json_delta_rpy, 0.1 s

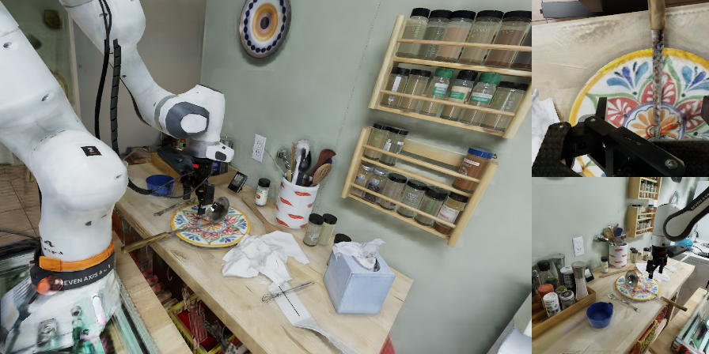R 292 81 112, -5 2 -100, 3 100 2, 88. Camera -77 -514 521, 69 62 -37, 71 -68 18

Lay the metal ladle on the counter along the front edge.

{"arm": {"position": {"x": -0.9, "y": 0.8, "z": -2.3}, "rotation": {"roll": -0.1, "pitch": 0.2, "yaw": 0.2}}}
